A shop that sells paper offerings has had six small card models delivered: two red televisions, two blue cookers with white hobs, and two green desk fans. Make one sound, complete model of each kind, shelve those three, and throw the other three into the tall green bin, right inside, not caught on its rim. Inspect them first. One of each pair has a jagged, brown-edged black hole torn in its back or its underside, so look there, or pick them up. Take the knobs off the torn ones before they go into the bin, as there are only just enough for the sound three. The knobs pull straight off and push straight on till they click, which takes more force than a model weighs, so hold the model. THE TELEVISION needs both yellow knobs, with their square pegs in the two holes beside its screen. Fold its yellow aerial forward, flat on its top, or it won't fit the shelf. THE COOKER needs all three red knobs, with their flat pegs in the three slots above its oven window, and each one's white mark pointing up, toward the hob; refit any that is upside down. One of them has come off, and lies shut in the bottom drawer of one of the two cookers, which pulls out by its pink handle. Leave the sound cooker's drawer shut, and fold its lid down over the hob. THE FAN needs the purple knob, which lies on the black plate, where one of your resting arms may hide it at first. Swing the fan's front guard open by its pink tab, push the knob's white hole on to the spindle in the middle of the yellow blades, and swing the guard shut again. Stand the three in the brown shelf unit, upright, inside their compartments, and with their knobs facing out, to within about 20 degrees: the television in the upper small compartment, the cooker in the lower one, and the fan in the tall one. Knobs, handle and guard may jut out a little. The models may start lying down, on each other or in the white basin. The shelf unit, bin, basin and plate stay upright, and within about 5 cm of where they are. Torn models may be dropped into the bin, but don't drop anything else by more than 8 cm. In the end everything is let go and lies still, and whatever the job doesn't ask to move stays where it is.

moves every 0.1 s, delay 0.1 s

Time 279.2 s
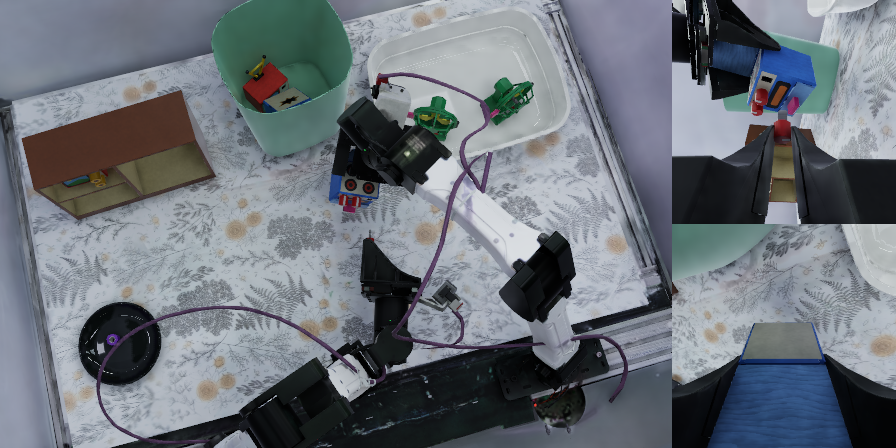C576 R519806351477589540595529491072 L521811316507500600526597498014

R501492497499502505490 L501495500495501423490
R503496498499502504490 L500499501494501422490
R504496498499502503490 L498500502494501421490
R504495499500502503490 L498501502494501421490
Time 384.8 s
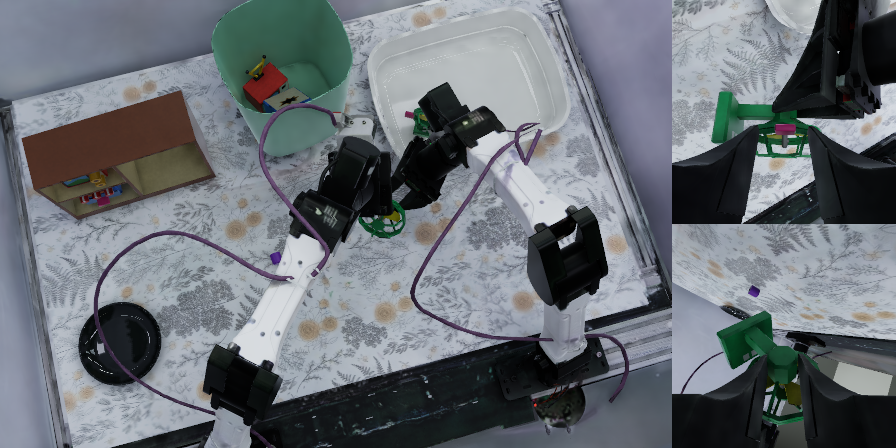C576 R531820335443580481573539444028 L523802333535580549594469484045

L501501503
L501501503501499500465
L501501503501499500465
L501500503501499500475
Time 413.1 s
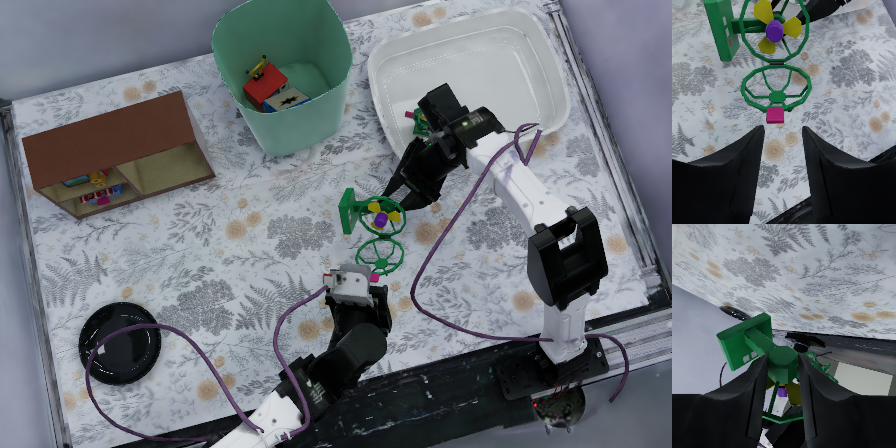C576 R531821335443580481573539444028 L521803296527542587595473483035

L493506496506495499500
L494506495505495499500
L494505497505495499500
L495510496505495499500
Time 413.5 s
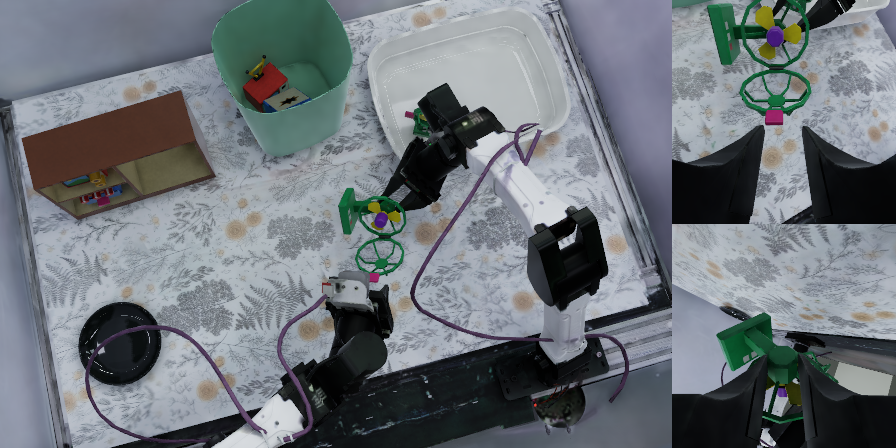C576 R531821335443580481573539444028 L522804296526537589595472484035

L494512496504496500500
L494511496503496501500
L493509497501497502500
L493509497501497502500
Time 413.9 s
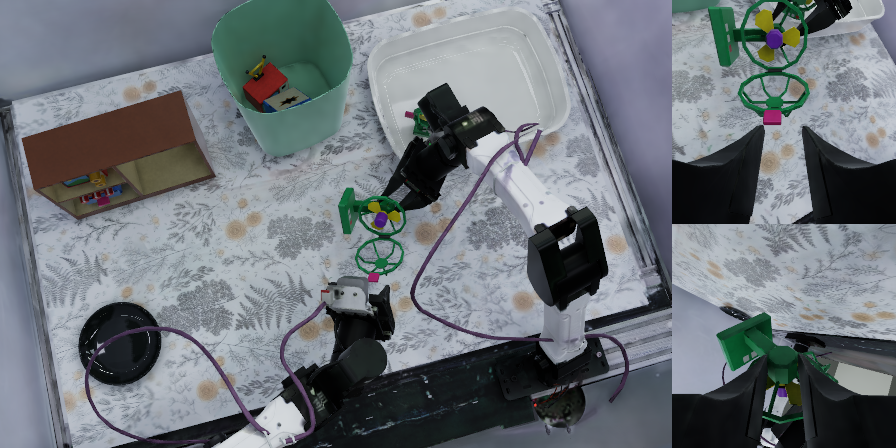C576 R531821335443580482573539444028 L522804296526533591594471484035

L492510496500498502500
L493511496499498503500
L493510496499498503500
L495505498
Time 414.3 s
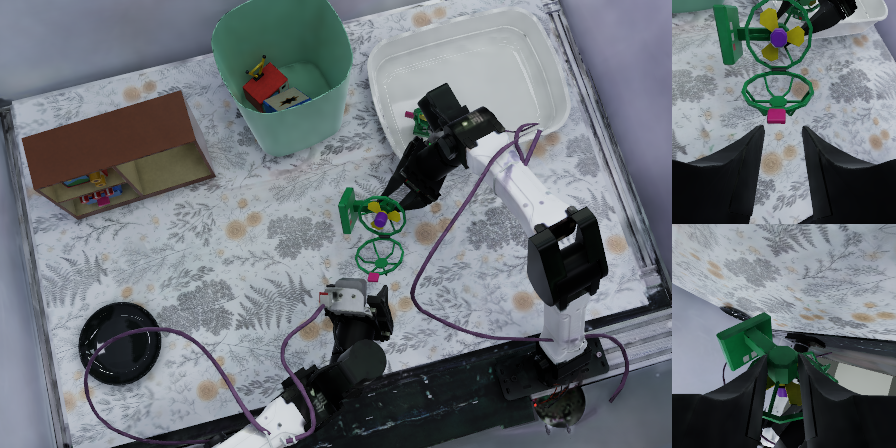C576 R531821335443580482573539444028 L521806296524533591595471485035

L496504498
L497502499
hold
hold
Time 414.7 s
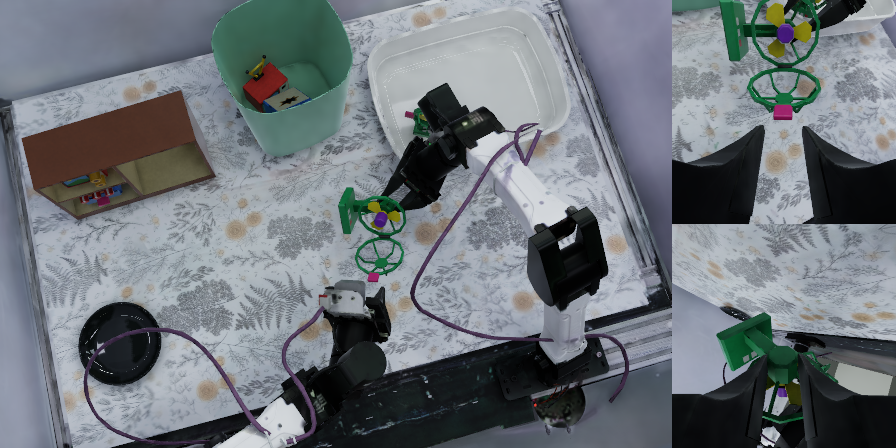C576 R531821335443580482573539444028 L520807295522533592595473487035

hold
L500500502
L501500504
L502502509
L504504513500501499500
L504504515
L505503515
L506499511501503498500
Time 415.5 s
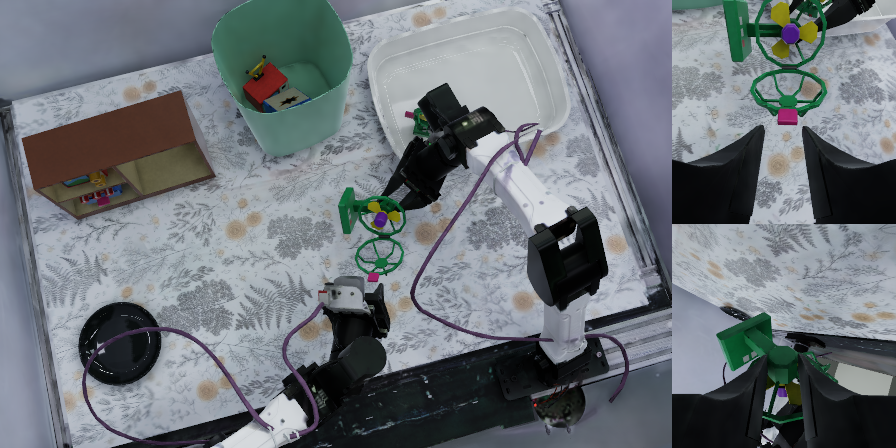C576 R531821335443580482573539444028 L520809297521535591596473488035

L507497509501503498500
L506496507501503498500
L505497506
L505497506
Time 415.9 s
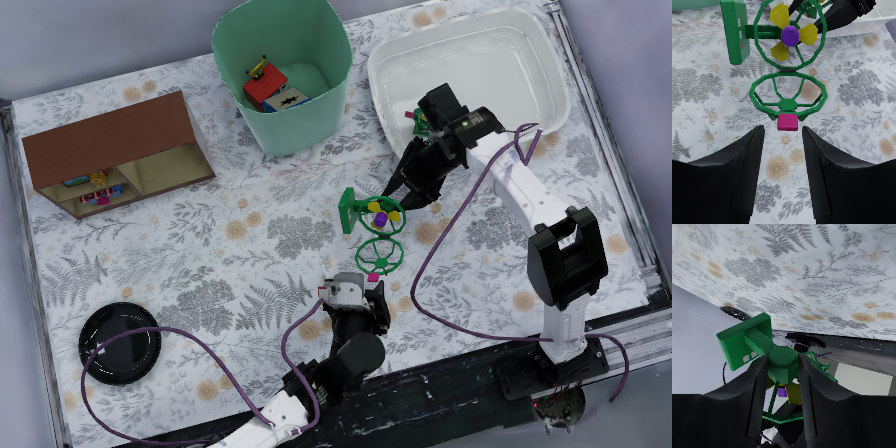C576 R531821335443580482573539444028 L520809298522534591595472487035

L505497506
L504497505501502499476
L504496503501501499476
L503495502501501499482
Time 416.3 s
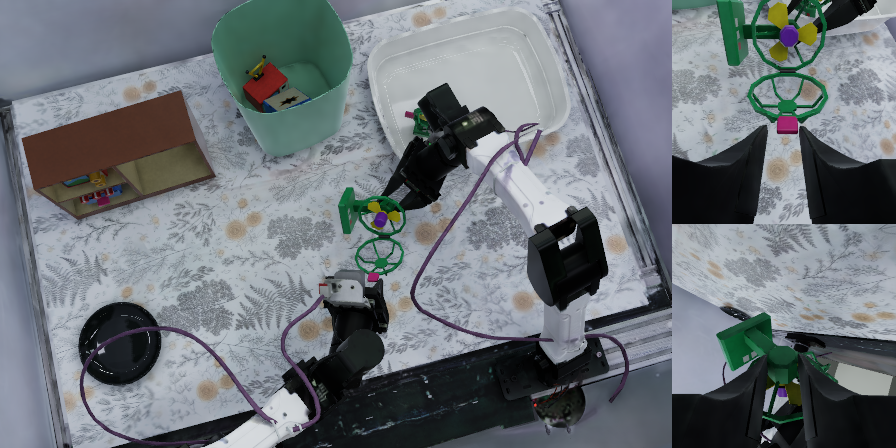C576 R531820335443580482573539443028 L521810299524534591595472486018

L502495502501500499493
L502495502501500499493
L502496502501500499493
L501492503499501499490
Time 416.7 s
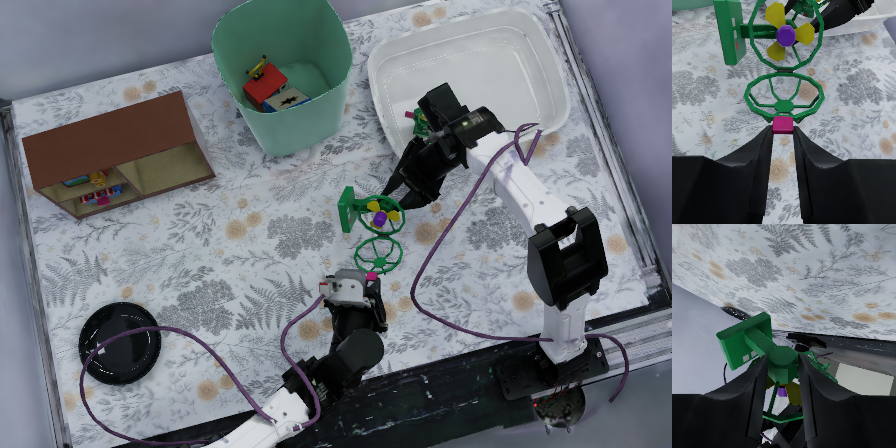C576 R531820335443580482573539444028 L521810299524534591595472486018

L500489505497501499490
L499482512493503500490
R502501498 L498476517490504500490
R502501497 L497472523488504499490
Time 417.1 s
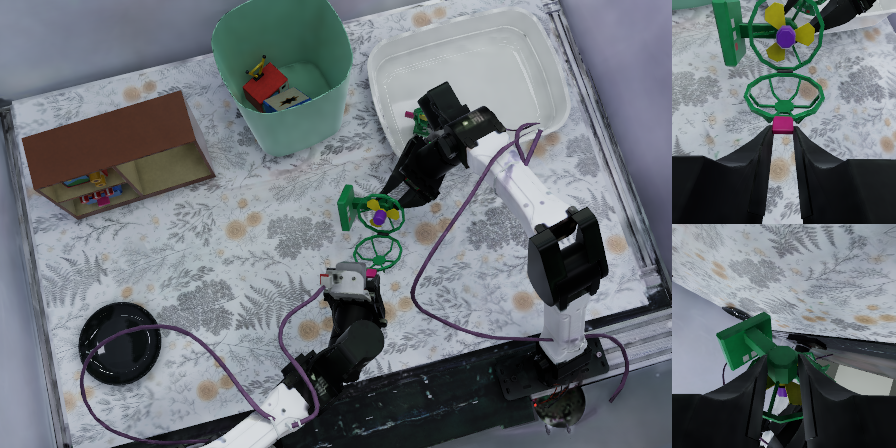C576 R530820336442580484572541444028 L520807302525541588595474485018

R502502496 L498474526487504499490
R502502496 L499481527485505499490
R501502497 L500487526484506500490
R501502497 L501490528484505500490
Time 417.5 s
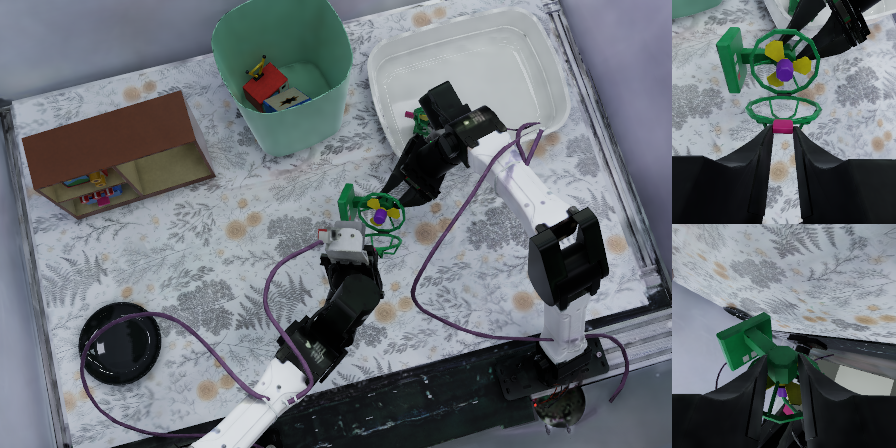C576 R531820337442580484572541444028 L520800310528551581595473485018

R501501496 L502491530485505500490
R500501496 L503495530485505500490
R500501496 L504498531486505500490
R500501496 L505503530485506500490
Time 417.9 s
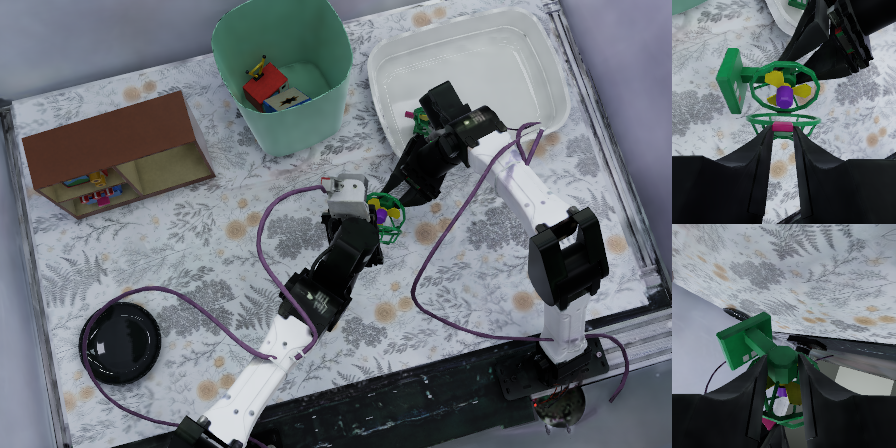C576 R531820337442580484572541444028 L520798320530564571595472485018

R500501497 L506505527486505500490
R499501498 L504505518489504500490
R499501498 L503506513491503500490
L502505509492502500490
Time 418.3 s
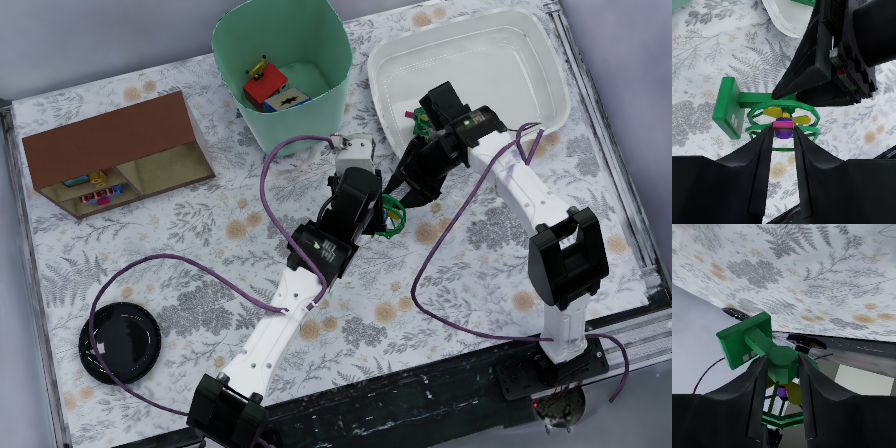C576 R531820336443580483573539444028 L523799329533573560594471484018

L502506510493502500490
L502507511494501500490
L502506509495501499490
L501506509495500499490
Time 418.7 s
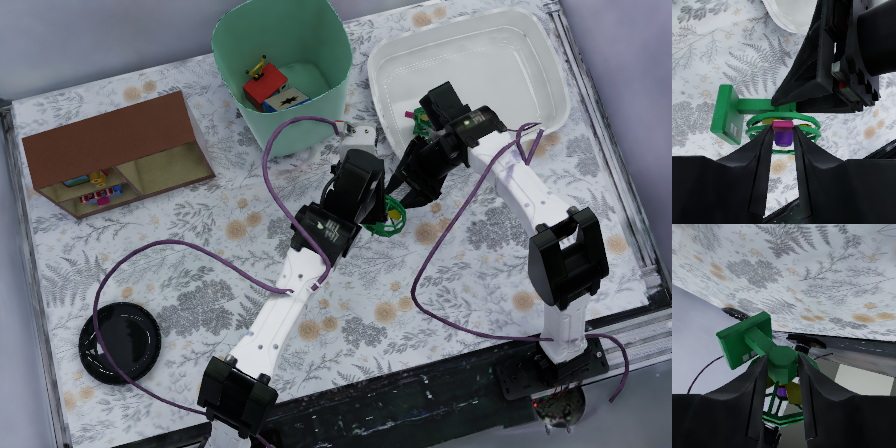C576 R531820336443580483573539444028 L524801332533578553594471483017

L501506509495500499490
L501506509496499499490
L501506508497499499490
L501506508
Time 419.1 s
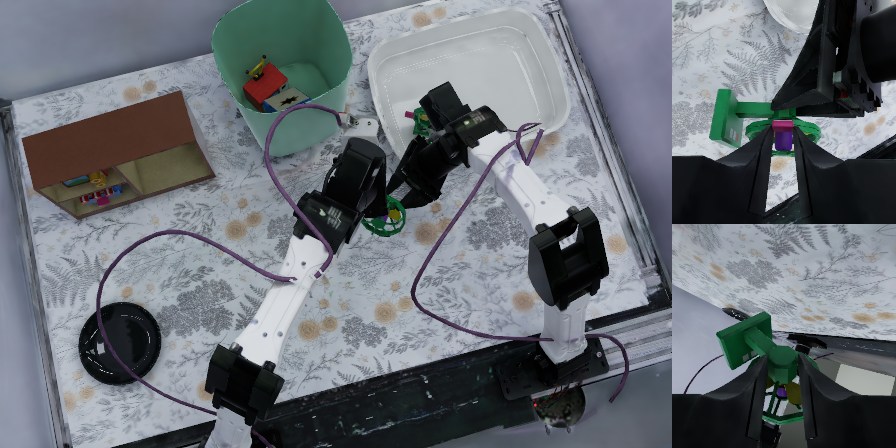C576 R531820336443580483572539443028 L524801333534580549594471482017

L501506508
L500505508
L500505508500498499520
L500505508500498499520
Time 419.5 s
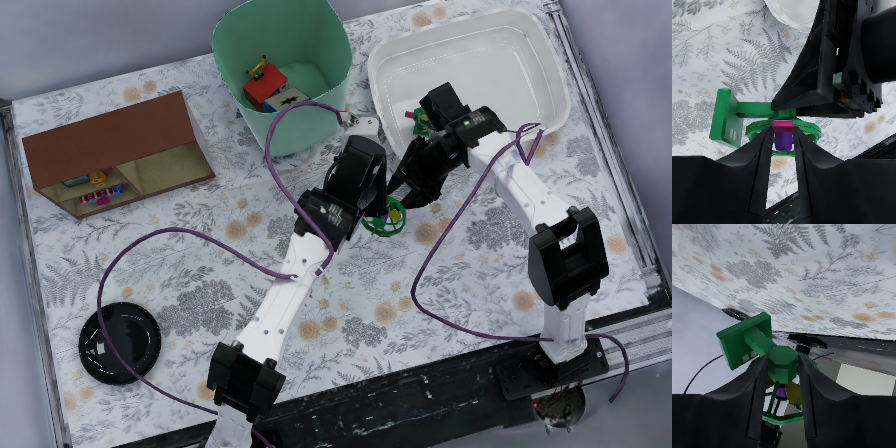C576 R531820336443580482572538442028 L524802333534581548594471482018

L500505508500498499518
R501501503 L500505500
R505502506 L500502494
R504502506 L501501494
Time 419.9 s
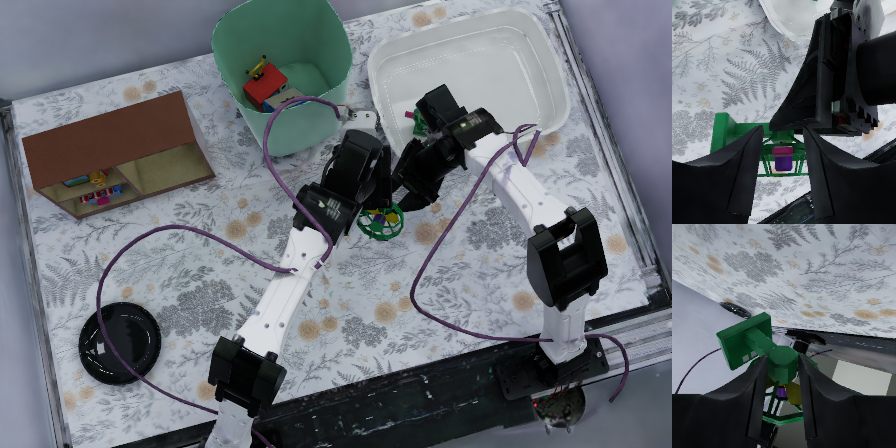C576 R530820334442579480573540444028 L524803337535580549594469483036

R504501505 L500501494
R503502504 L500501494
R503501504 L500501494
R503501504 L500501495
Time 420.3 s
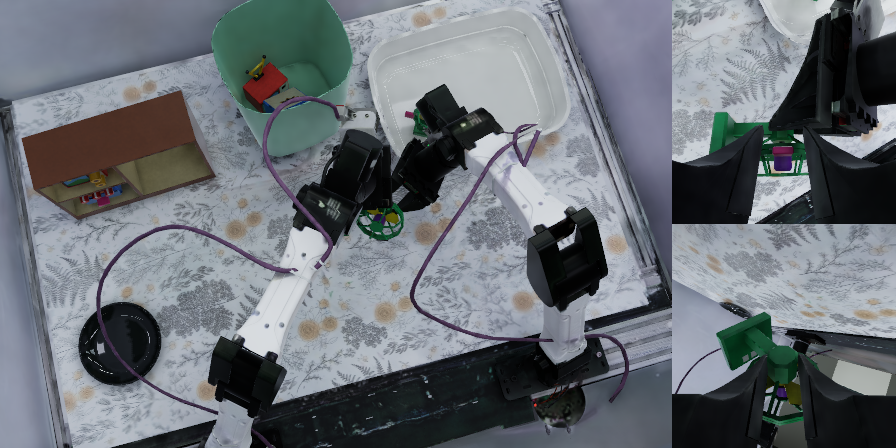C576 R530820334442579480573540444028 L524803336535580549594469484036

R503501504 L500501495
R503501504 L499502495
R502501504 L499501496
R502501504 L499501497
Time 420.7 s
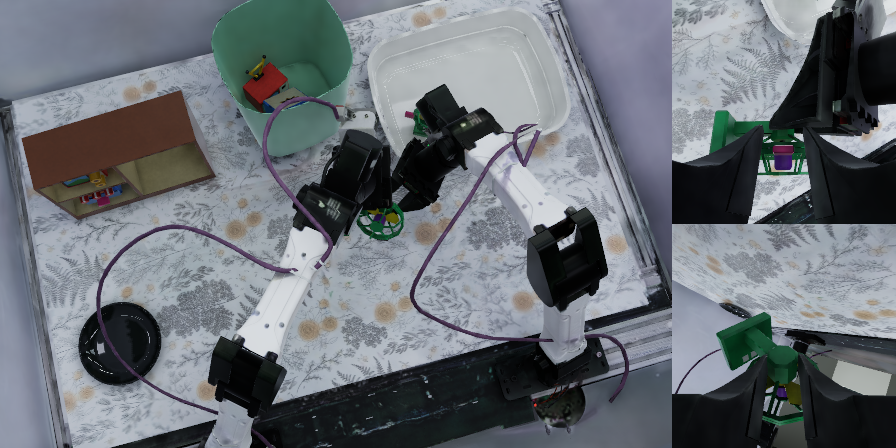C576 R530820334442579481573540444028 L524803336535580549594469484036

R501500503 L499501497
R501500502 L499500498
hold
hold
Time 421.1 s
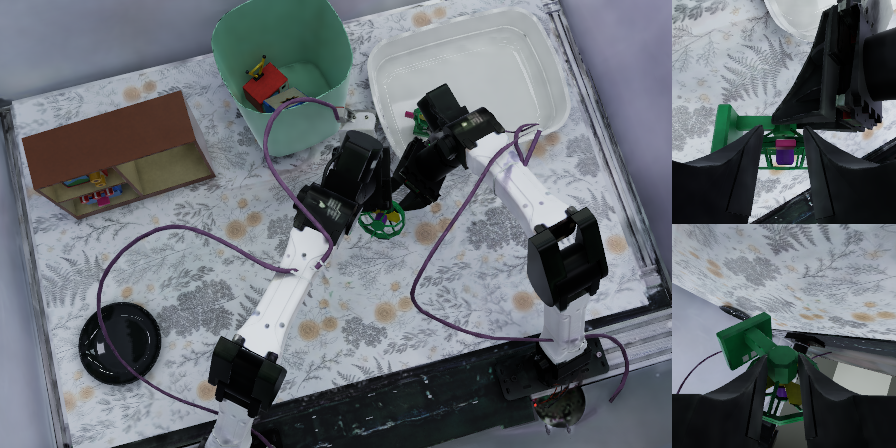C576 R531820335443580481573539444028 L524803336534581548594470484036

hold
L497492495
L494485490
L491478486
L489470483
L490466480505505504540
